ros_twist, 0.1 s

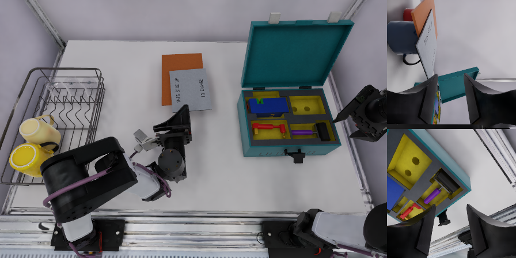R 274 -423 170, 34 -12 -93, -68 -71 -16, 54. L 327 30 146, 100 9 2, -2 4 100, 45. Camera -1 0 728, 43 0 -90, 1 -100 0

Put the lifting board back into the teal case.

right_twist: {linear: {x: -0.031, y: -0.086, z: 0.139}, angular: {x: -0.65, y: -0.37, z: 0.52}}
right_gripper: {position: 0.055}
left_twist: {linear: {x: -0.032, y: -0.060, z: -0.074}, angular: {x: 0.16, y: 0.08, z: -0.12}}
left_gripper: {position: 0.044}
